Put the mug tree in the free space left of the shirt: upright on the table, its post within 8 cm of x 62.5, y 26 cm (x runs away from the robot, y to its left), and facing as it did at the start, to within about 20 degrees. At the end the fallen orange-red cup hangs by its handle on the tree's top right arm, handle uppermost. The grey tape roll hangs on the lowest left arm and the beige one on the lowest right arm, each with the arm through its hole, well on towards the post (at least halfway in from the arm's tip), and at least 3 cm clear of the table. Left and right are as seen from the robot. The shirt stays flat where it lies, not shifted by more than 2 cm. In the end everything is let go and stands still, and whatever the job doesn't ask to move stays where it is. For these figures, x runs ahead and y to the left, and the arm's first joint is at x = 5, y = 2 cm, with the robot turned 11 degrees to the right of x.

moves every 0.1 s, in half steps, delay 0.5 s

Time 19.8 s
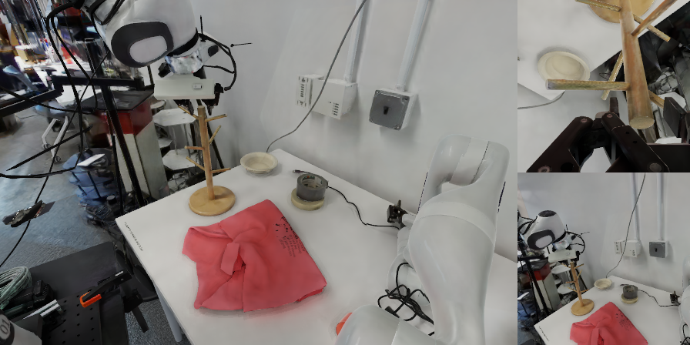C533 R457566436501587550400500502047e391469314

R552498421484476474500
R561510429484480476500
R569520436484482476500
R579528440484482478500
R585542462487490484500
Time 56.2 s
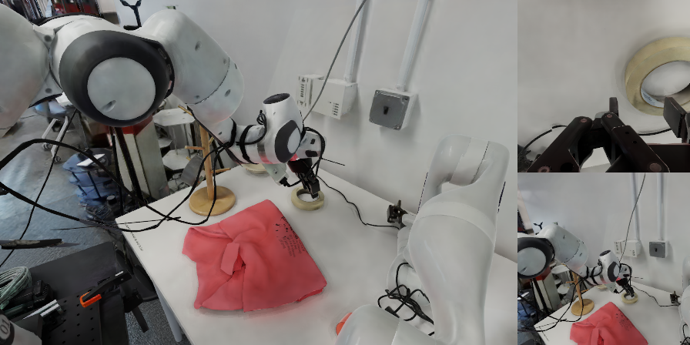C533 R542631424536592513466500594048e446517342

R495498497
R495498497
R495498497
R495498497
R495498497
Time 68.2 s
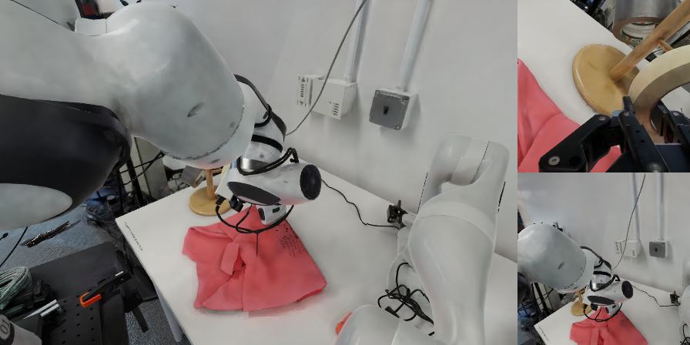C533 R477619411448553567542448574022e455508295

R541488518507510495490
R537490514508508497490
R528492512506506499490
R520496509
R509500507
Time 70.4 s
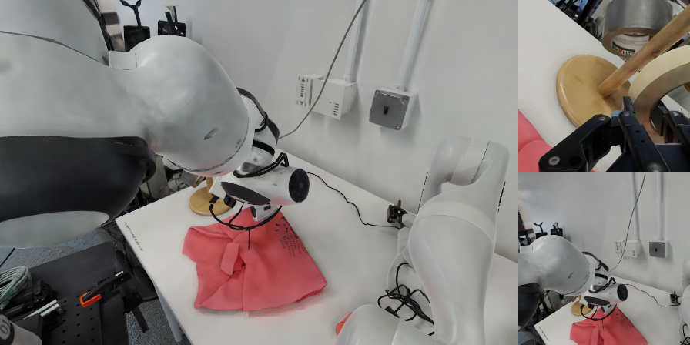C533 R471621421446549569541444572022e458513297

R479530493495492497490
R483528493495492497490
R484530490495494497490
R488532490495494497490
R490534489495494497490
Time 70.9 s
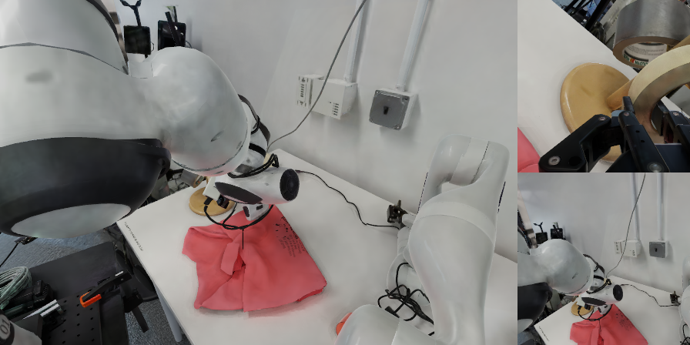C533 R465625423443549566537444574022e459516301

R492532489495494497490
R494526489495496497490
R498522490495496497490
R498518490495496497490
R498516490497496496490
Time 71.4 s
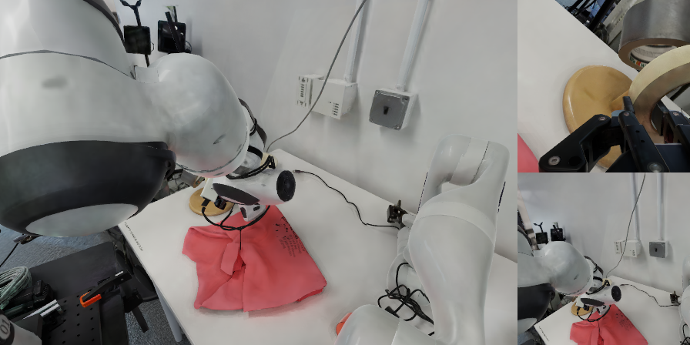C533 R462627424442549565536444575022e459517302

R498516490497496496490
R499514492
R499510494
R499506496
R500504498
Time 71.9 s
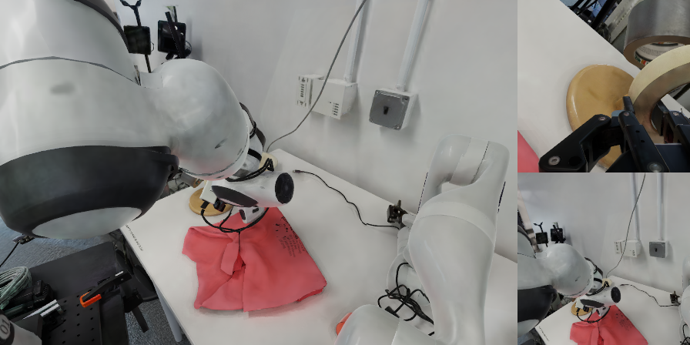C533 R462629424442550565536444575022e460518303

R500504498
R500504498498500500523
R500504498498500500523
R500504498498500500523
R500500500498500500515
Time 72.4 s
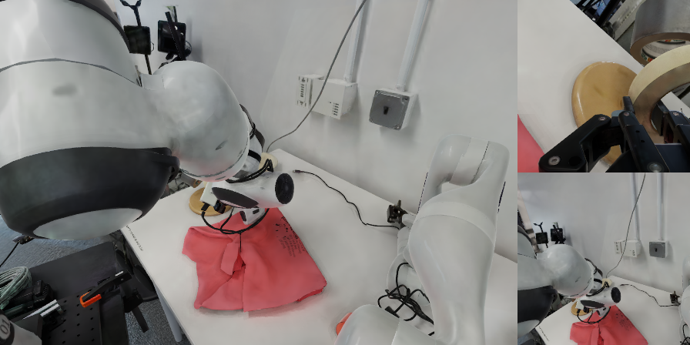C533 R462630423442551564534444576022e460518303

R500498502500500500506
R500496502
R500496502
R500496502
R500496502
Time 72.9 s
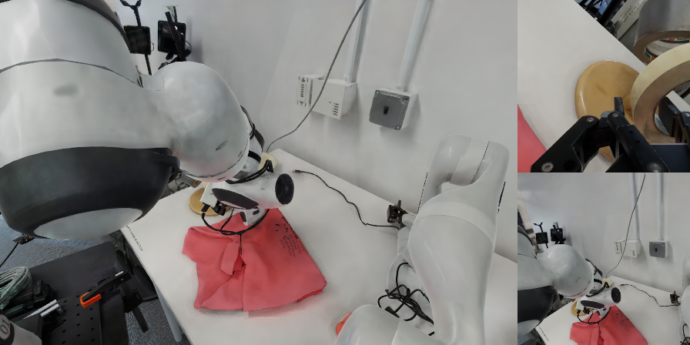C533 R461631423442551563533444576042e460518303

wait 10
R517484479
R534470460
R549458437500494498500
R552450419499484494500
R544454420499482494500
R533468418500470488500
R523482415501460482500
R518490412502452477500
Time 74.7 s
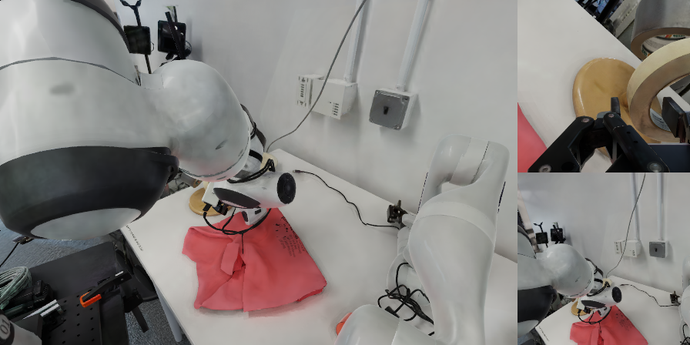C533 R464630422442552563533444576045e459517302

R520494412504448475500
R522492409504446475500
R524492409504446475500
R524492409504446475500
R524492411504444473500
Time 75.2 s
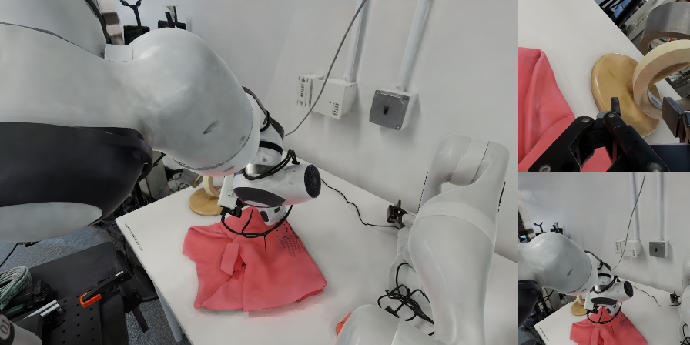C533 R472623409438555556519442579045e457512298

R524492411504444473500
R524492411504444475500
R524492411504444475500
R524492409504442475500
R526492411504442477500
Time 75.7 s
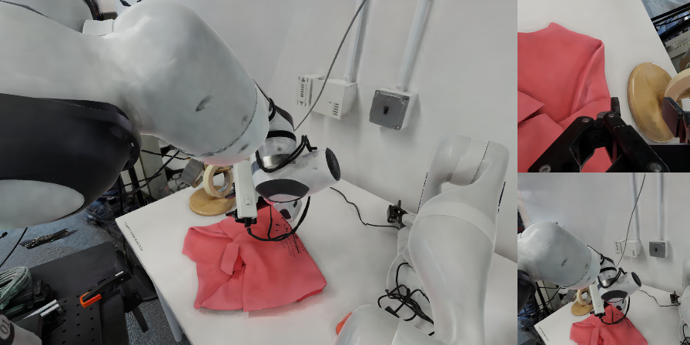C533 R477622395433564537486440579045e456509297

R528492410504442477500
R533494414505442479500
R535494415505442479500
R539496417503440481524
R541498418503440483524
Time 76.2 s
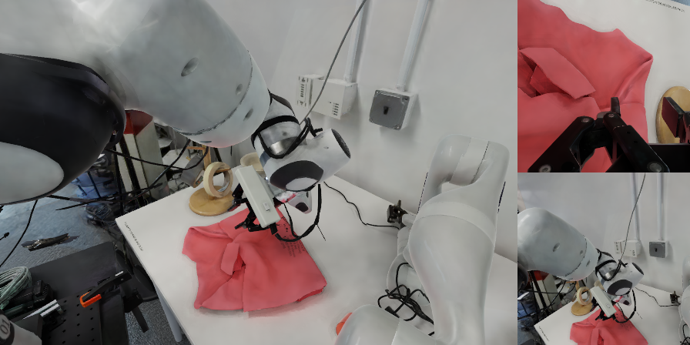C533 R482622381436575518453444568045e453506298

R544500422502440486521
R547502426502440488512
R551504429502440488500
R556506432502438489500
R560508433502438489500
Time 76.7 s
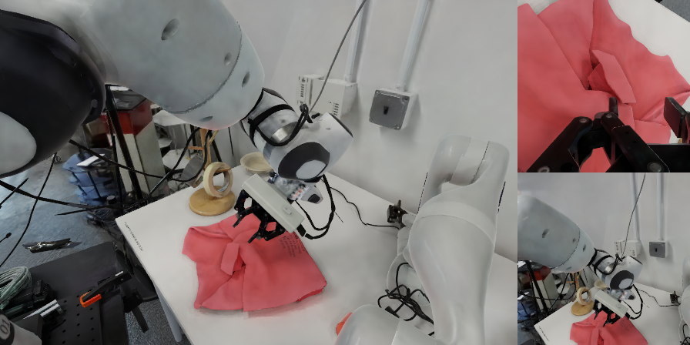C533 R489622368445584500426452548053e451502299

R563510437501438492500
R565514441501438492500
R568516444501438494500
R571520450501438494500
R573524454503440493500
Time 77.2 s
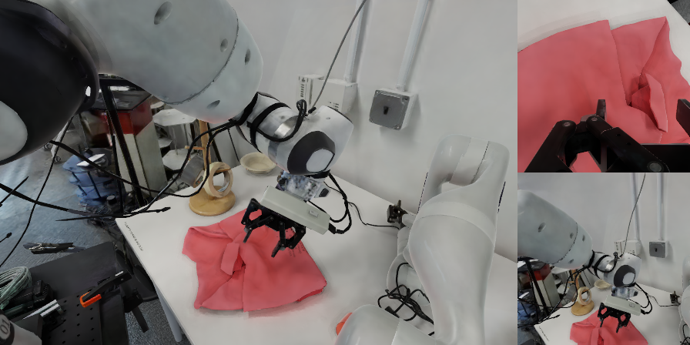C533 R499623356458589484410461519069e450501300

R576528455503440493500
R576532455503440495500
R576534455503438495500
R574538458503438495500
R574538458503438495500
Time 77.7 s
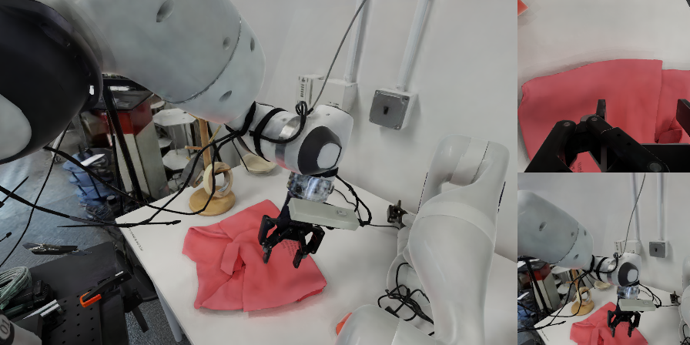C533 R511625346472592471406468487069e450501301

R568538458504442497500
R547534468504456499500
R540532471504460501500
R534530474502462502500
R532528474502464502500
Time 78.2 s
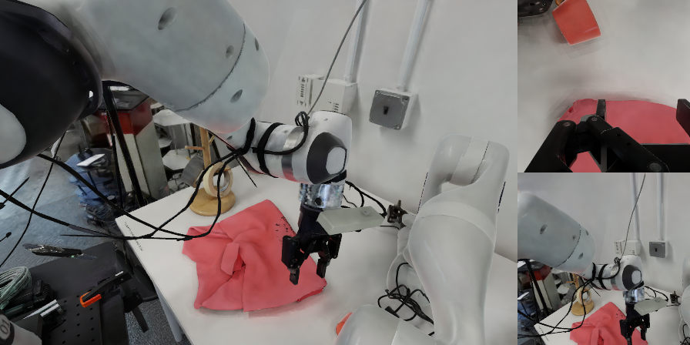C533 R526627338491593464414474456069e451502300

R527528477502468502500
R521528478504472501500
R515528481504476501500
R511526482503478504500
R507526483503480504500
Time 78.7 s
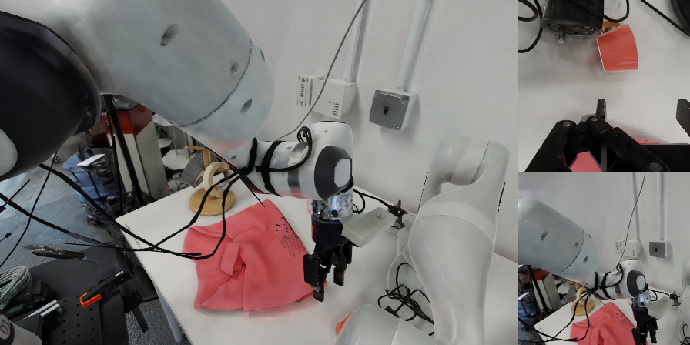C533 R536630333504593463427478436069e452504299

R507526483503480504500
R508526485503480504500
R502524486503484504500
R496524488503488506500
R492522491503490506500
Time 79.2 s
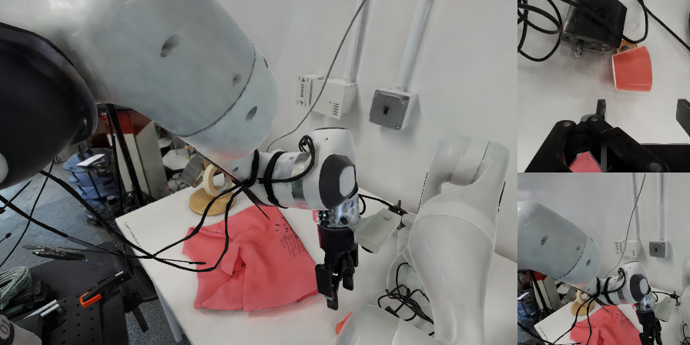C533 R542631330511592464434479427069e453504297

R491522493503490506500
R491520493503492506500
R490522491503492506500
R490520491503494506500
R493514493503496504500
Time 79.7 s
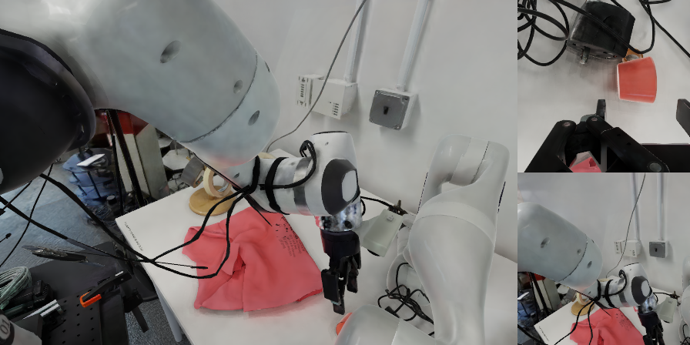C533 R544632329514592464438480424069e453505297

R495506497
hold
R499496504
R499496504
R498496502
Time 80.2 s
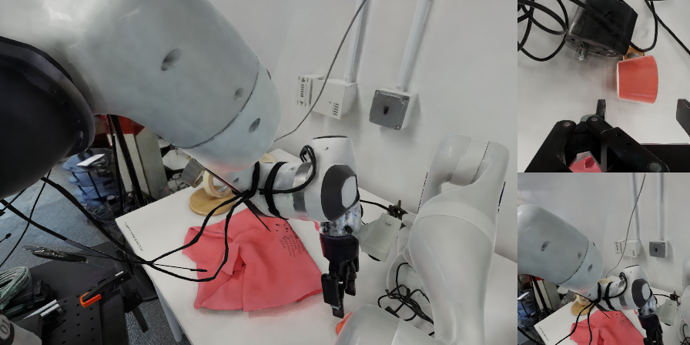C533 R543634328513593466441479422069e453505296

R498496502
R498496502
R498496502
R498496502
R500496502
R500496500
R500496498
R500496498
R500496498
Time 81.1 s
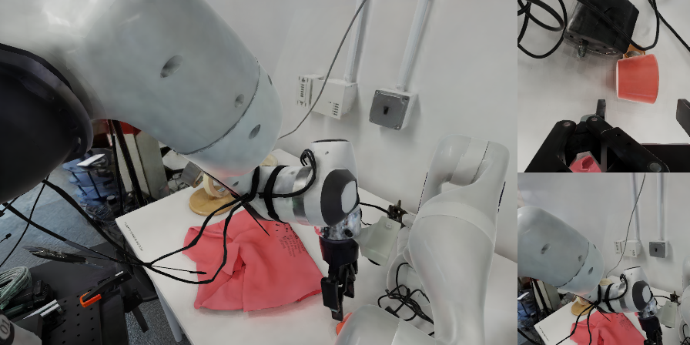C533 R543635328513593466442480421069e453506295

R500496498
hold
hold
hold
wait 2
R506516487
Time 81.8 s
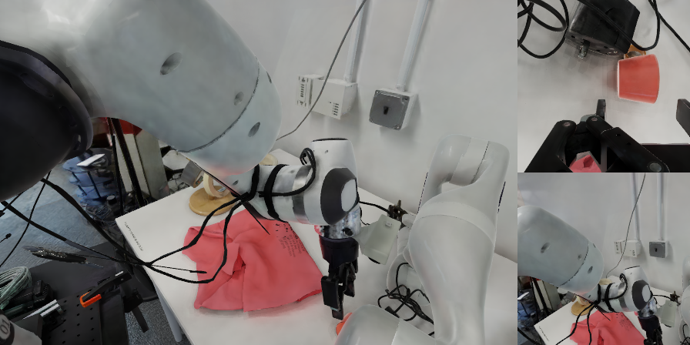C533 R543635328513593466442480421069e453506295

R513528480498500502500
R518534475
R522542476
R526544484500496500500
R529542489502494500500
R532540495502492500500
R532532499502492498500
R533532501502492498500
R533532501502492498500
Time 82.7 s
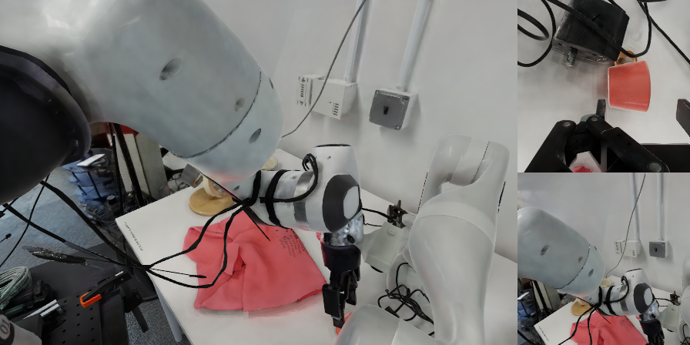C533 R543637324512593465441478422069e454506295

R534534498502492498500
R534536498502490498500
R532532499501490496500
R529528501501492496500
R527524504501492496500
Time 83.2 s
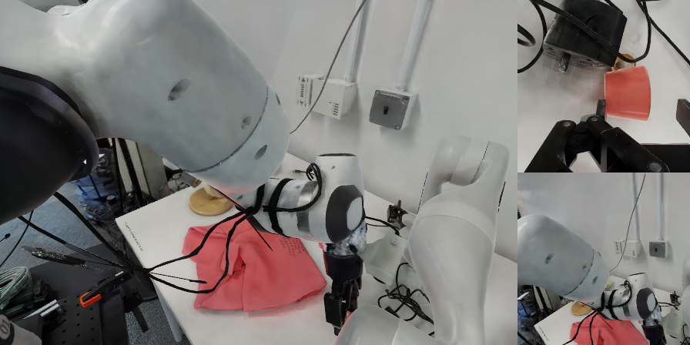C533 R543640322511593465440478423069e455508294

R527520506502492498500
R527520506500492498500
R525520506500492498500
R521520505500494498500
R515516504
